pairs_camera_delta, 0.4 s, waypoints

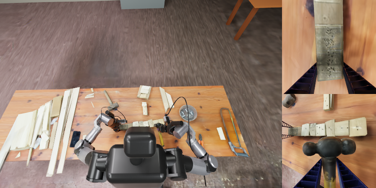R 160 306 1231, -46 13 88, 89 7 46, 34. L -203 332 1384, 36 44 82, 12 85 -51, 54. Camera 1378, -2 -52 -86

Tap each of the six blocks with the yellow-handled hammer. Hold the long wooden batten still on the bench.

R: position x=+91 y=+32 z=+14 rotation rx=+4.1 ry=+17.5 rz=-13.3 grip=-34 | L: position x=+1 y=+0 z=+1 rotation rx=+0.1 ry=-0.1 rz=+0.4 grip=-41
